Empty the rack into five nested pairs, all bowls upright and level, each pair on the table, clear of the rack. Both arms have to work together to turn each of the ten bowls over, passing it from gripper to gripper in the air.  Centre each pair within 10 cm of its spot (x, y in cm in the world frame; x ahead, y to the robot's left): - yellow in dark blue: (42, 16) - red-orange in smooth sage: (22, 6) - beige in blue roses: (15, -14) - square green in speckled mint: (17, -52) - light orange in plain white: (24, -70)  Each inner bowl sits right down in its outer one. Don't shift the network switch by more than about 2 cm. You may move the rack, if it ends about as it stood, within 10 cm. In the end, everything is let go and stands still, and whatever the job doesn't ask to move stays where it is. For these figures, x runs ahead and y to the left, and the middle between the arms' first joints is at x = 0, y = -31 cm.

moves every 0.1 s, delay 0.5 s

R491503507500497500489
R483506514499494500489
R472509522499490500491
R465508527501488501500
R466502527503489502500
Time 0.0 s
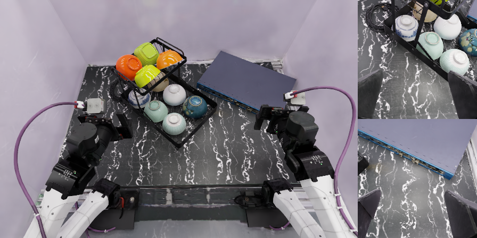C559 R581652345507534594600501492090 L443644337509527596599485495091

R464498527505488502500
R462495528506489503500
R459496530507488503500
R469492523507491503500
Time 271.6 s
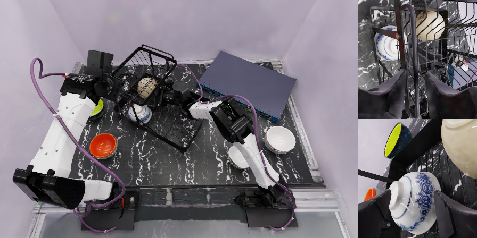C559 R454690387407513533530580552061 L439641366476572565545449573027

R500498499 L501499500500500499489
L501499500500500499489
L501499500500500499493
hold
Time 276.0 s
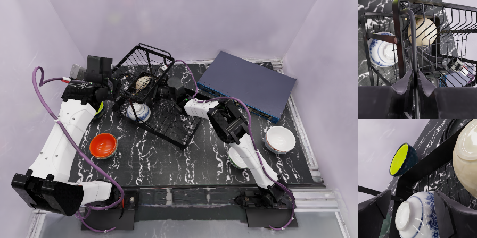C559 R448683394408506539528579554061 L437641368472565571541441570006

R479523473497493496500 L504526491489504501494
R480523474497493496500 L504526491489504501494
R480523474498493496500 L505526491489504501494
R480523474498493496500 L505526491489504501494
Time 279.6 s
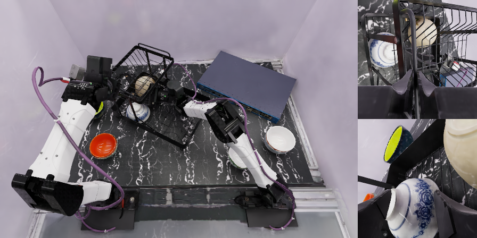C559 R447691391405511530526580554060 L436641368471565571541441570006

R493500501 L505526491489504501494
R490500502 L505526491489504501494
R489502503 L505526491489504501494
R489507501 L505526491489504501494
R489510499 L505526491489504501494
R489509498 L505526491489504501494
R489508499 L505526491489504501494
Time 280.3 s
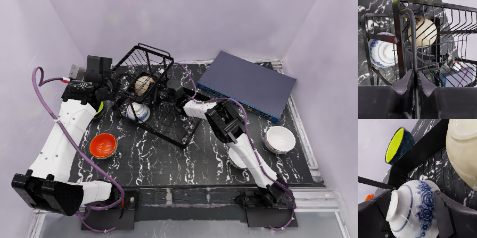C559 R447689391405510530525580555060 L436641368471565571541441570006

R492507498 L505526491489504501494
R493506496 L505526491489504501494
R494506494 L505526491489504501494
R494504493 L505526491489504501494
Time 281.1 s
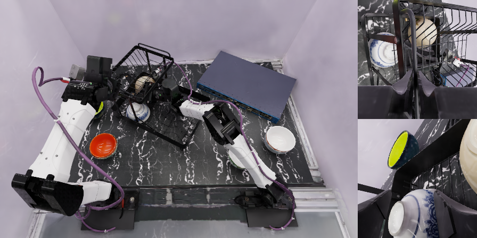C559 R442688391405509529525580555060 L436641368471565571541441570006

R496502489 L505526491489504501494
R496500489 L505526491489504501494
R496499488 L505526491489504501494
R496499488 L505526491489504501494
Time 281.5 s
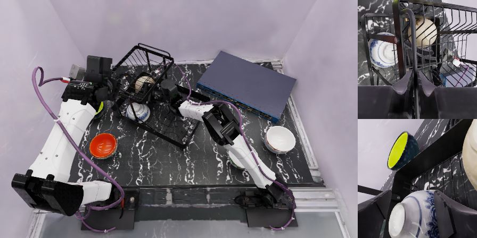C559 R441688391405509531526580555060 L436641368471565571541441570006

R496498488 L505526491489504501494
R496498488 L505526491489504501494
R495497488499497499500 L505526491489504501494
R494497489499497499500 L505526491489504501494
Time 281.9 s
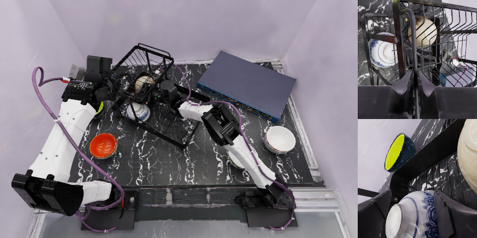C559 R441689391406510534528580554060 L436641368471565571541441570006

R494497489499496500500 L505526491489504501494
R494497490499496500500 L505526491489504501494
R494498490499497500500 L505526491489504501494
R495498490499497500500 L505526491489504501494
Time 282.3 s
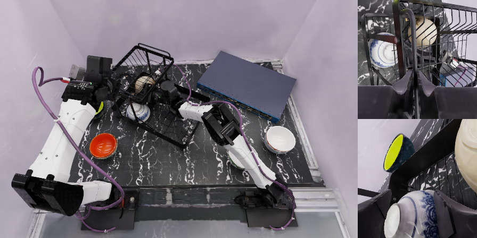C559 R441690391407510535529579554060 L436641368471565571541441570006

R495498491499497500500 L505526491489504501494
R495498491499497500500 L505526491489504501494
R494498491499497500500 L505526491489504501494
R494498491499497500500 L505526491489504501494
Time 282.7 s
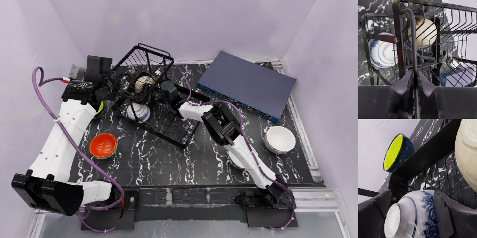C559 R441690391407510535529579553061 L436641368471565571541441570006

R496498490499496500500 L505526491489504501494
R498497489499496500500 L505526491489504501494
R502496486499496500500 L505526491489504501494
R506496485499496501500 L505526491489504501494
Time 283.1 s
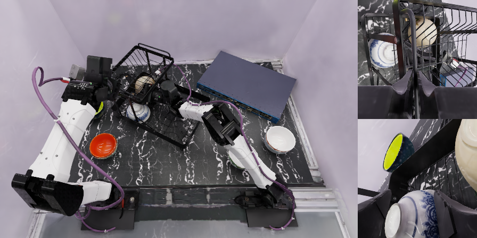C559 R441690391407511535529579553061 L436641368471565571541441570006

R507496483499495501500 L505526491489504501494
R507495483499494502500 L505526491489504501494
R508497483499493502500 L505526491489504501494
R508498483499493502500 L505526491489504501494
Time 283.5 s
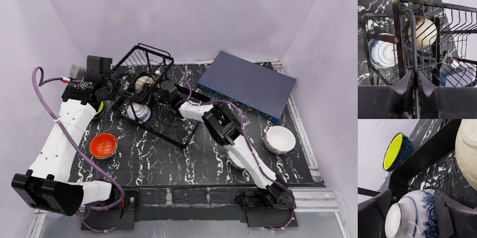C559 R442689391407512535530579553061 L436641368471565571541441570006

R509500483498493501500 L505526491489504501494
R509502482498493501500 L505526491489505501494
R510504482498492501500 L505526491489504501494
R510505481498492501500 L505526491489504501494
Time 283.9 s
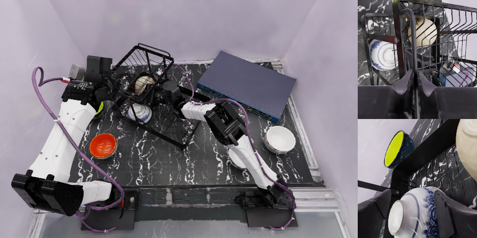C559 R445688389408513536531579553061 L436641368471565571541441570006

R510506480497492501500 L505526491489505501494
R510507479497491500500 L505526491489504501494
R509507479497491500500 L505526491489504501494
R508507478497491500500 L505526491489504501494
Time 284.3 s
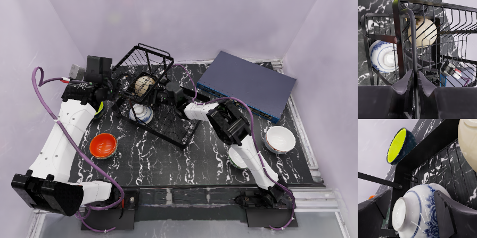C559 R448686386408512536531579553061 L436641368471565571541441570006

R509507477497490500500 L505526491489504501494
R509507476497490500500 L505526492489504501494
R508508475496489500500 L505526492489504501494
R510510478496491500500 L505526492489505501494
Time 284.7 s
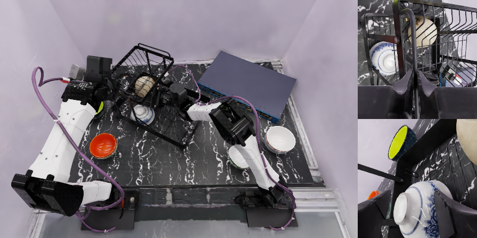C559 R452686385408512536531578554061 L436641368471565571541441570006

R511514481496493499500 L505526492489504501494
R513518485495495498500 L505526492489505501494
R515521499495497497500 L505526492489505501494
R517523511495498497500 L505526492489504501494
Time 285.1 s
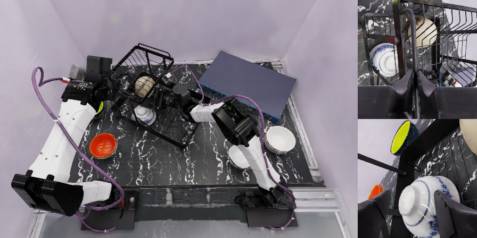C559 R455685381407512534530578555061 L436641368471565571541442570006

R519523520496500497500 L505526492489504501494
R522524526496502497500 L505526492489504501494
R524523531496504497500 L505526492489505501494
R522523532496505497500 L505526492489505501494
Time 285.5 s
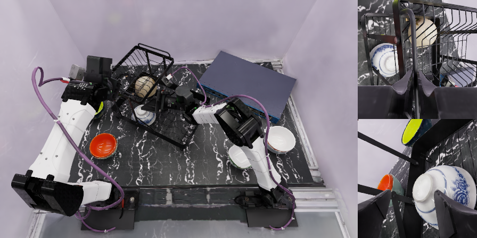C559 R456682374404510527524579557061 L436641368471565571541442570006

R521522533497507497500 L505526492489504501494
R522521534498508497500 L505526492489505501494
R523519533499509498500 L505526492489505501494
R525519533499509498500 L505526492489504501494
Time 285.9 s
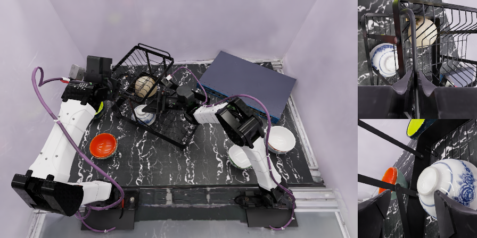C559 R457682372403510520520579557061 L436641368471565571541442570006

R527518532499509498500 L505526492489505501494
R526518532499509498500 L505526492489505501494
R524516531500510499500 L505526492489505501494
R520513531501510499500 L505526492489504501494
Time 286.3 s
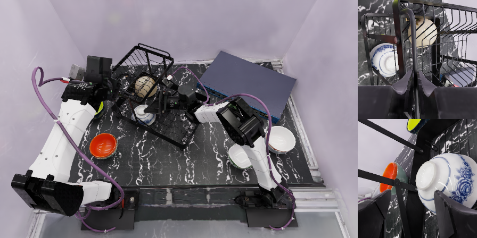C559 R459683371402511517519581556061 L436641368471565571541442570006

R519511530501510499500 L505526492489504501494
R518510531501509500500 L505526492489504501494
R518510531501509500500 L505526492489505501494
R516509529502509500500 L505526492489504501494
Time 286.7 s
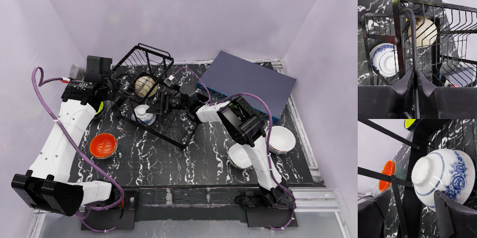C559 R461685372402513517520581555061 L436641368471565571541442570006

R511509521501507500500 L505526492489504501494
R503508511501504500500 L505526492489505501494
R497506502 L505526492489504501494
R496502499 L505526492489505501494
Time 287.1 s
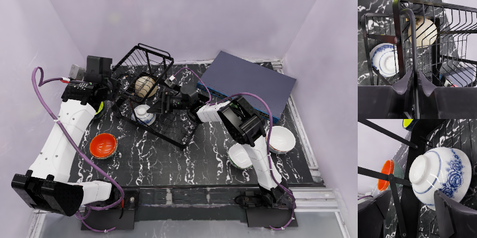C559 R462685372402513517520582554061 L436641368471565571541442570006

R496497499 L505526492489505501494
R497495499 L505526492489505501494
R498495500 L505526492489504501494
R499496500 L505526492489504501494
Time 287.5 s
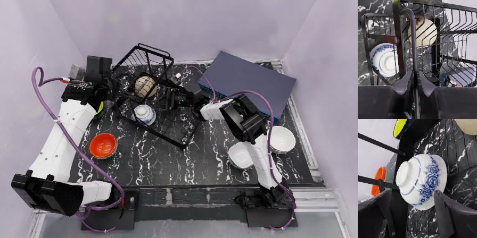C559 R467688379404514524525581552061 L436641368471565571541442570006

R499496500 L505526492489505501494
R499497500 L505526492489504501494
R499497500 L505526492489504501494
R499497500 L505526492489505501494
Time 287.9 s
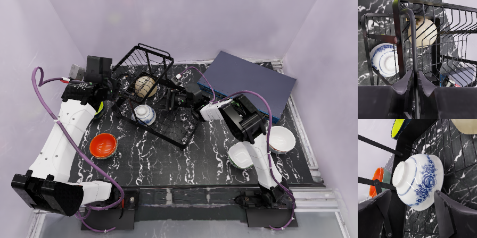C559 R467689380404514525525581552061 L436641368471565571541442570006

R499497500 L505526492489505501494
R499497500 L505526492489505501494
R499497500 L505526492489504501494
R499498500 L505526492489504501494
L505526492489504501494
L505526492489505501494
L505526492489504501494
L505526492489505501494
R500498496507500498507 L504518494492503501494
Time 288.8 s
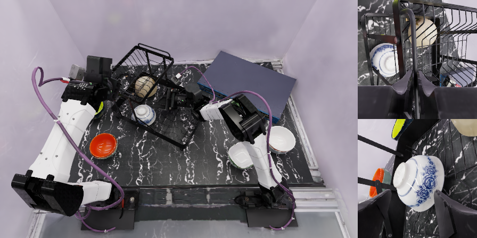C559 R467688380404513525525581553061 L436641368471565571541442570006

R499496493515501497507 L502510497496502500494
R499494490522501496506 L501505499498501500494
R500490488526502495500 L501500500500500500494
R501484488529502496500 L502500500500501499514
R501477491531503497500 L501500500500500499506
R501476492532503497500 L501500500500500499521
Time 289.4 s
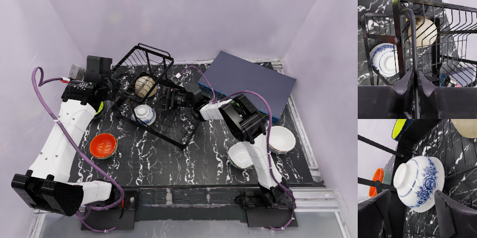C559 R466688380404513525525579555064 L436641368471565571541442570006

R501479492532504497500 L502498501500500499512
R501484491531504496500 L502496501501500499521
R500486490531504496500 L502494500501500499511
R499488490531503496500 L502490498502500498510
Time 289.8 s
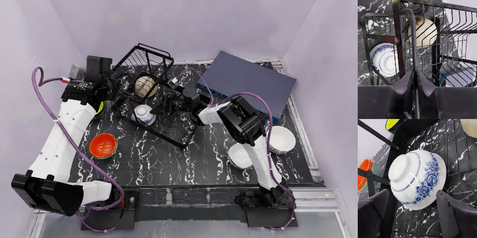C559 R465690376405513527529565571067 L436642368471565570541442570011

R498487491531503497500 L502486495
R498488494531504497500 L502479491503500498500
R498488497531504497500 L501471487504500498500
R501489500523504498500 L510467481509505502500
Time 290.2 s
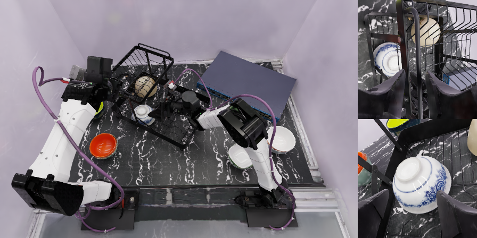C559 R463687373405509530531541586067 L436642367471566569542444571033

R504492502515504499500 L518467476514510506500
R507497503507503499500 L525472472517514510490
R508500502503503499500 L525478473519515513490
R508501500 L524483480520514514493
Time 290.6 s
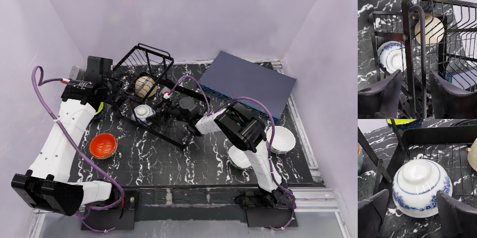C559 R461686369405504531531515594067 L436642365471568567542446573039

R507501500 L525486484520514514500
R506500499 L524487486521514513500
R503495500 L524487486522513512500
R501492500 L524488485522513511500
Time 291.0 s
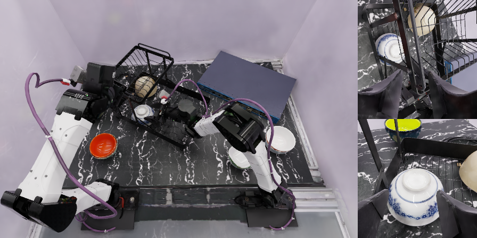C559 R459683370405500532532499595067 L443636357477560577554443561033

R500491500 L525487484523513511500
R500493500 L524489484522513510500
R500498500 L524490483522513510500
R500502499 L524491482521513510500
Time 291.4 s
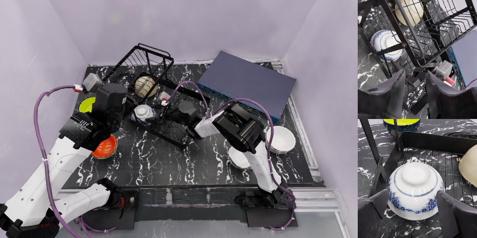C559 R461686369406502534534499594067 L453637349487546588574446539030

R500504499 L524492480521513509500
R500504499 L524493478520513509500
R500503500 L523494477519513508500
R500503500 L522494475519514508500
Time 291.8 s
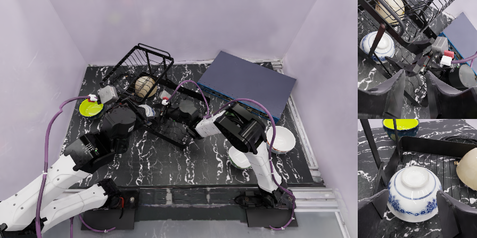C559 R461683369406500534534498594067 L463639341502530595587453513030

R500503500 L521494474518514507500
R500503500 L513491483514508503500
R500503499 L511491484512507503500
R500503499 L509491486511506501500
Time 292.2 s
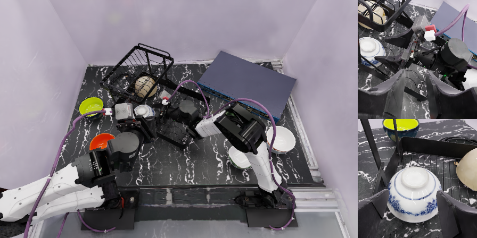C559 R461683369406500534534498594067 L472642333519515597593467487030

R500503499 L509496484510507502500
R500503500 L509496486507507501500
R500503500 L506494489506505499500
R500503499 L505493491505504498500
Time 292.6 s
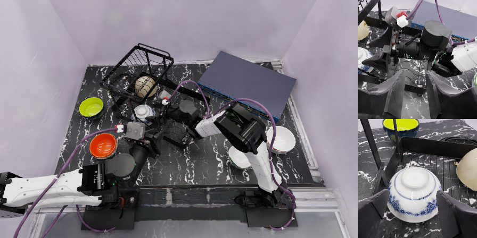C559 R461683369406500534534498594067 L479643325535504594592481466030

R500503499 L505497490504504498500
R500503499 L504497491504504498500
R500502500 L504497492503504498500
R500502500 L504497492503504498500
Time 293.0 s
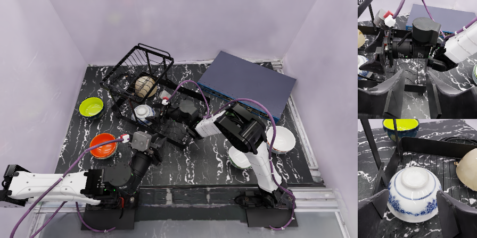C559 R461683369406500534534498594067 L482644320542498591590491458030

L505497492503504498500
L504497494502503497500
L502496496501502497500
L501495498500501496500
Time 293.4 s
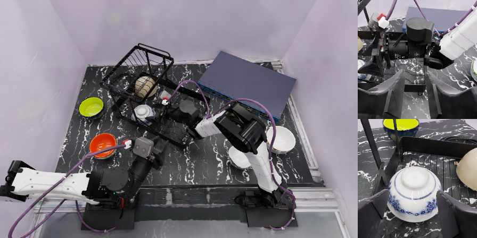C559 R461683369406500534534498594067 L484644318546495589588496454030

L501496498499501496500
L502496498499501495500
L502496499499501495500
L502497499499501496500
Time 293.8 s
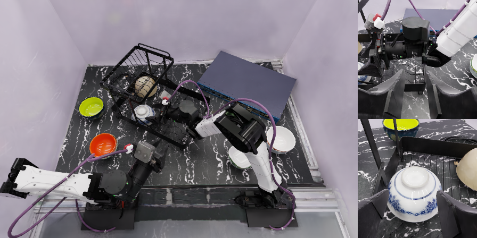C559 R461683369406500534534498594067 L484645316549494587587499451030

L501498499499501497500
hold
hold
hold
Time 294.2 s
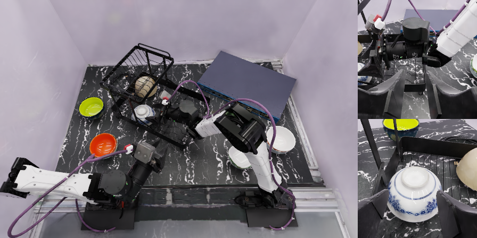C559 R461683369406500534534498594067 L484644316549493587587499451030

hold
hold
R491503504499500501495 L502501499
R483504508499500503495 L503501499
R475506512499500504500 L503501500
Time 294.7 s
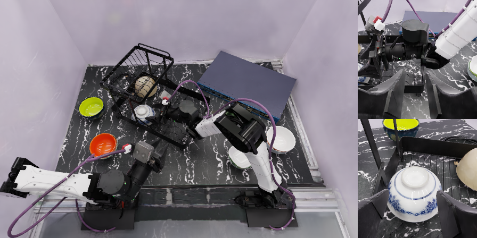C559 R461683369406500534534498594067 L484644316549492587587497451030

R471507515499500505500 L504501500
R474505512499500504500 L505501500
R479503510 L505501500
R488500508 L505500500
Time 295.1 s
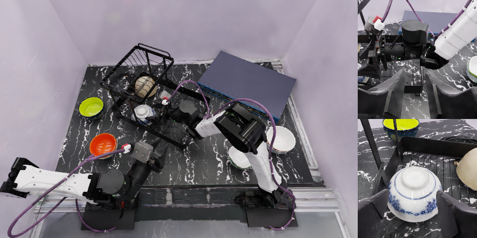C559 R461683370406500534534498594065 L484644315549492587587496451030

R493500506 L504499500
R495500504 L504498500
R496500504 L505498501
R496500504501502501494 L505498500
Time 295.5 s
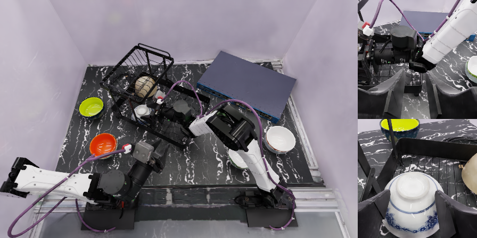C559 R454687373406498533533501594063 L485644315549492587587496450030

R496500504501502501494 L505497500
R496500504501502501491 L505496500
R497501503500501500494 L505496501
R498502503500501500488 L506495501
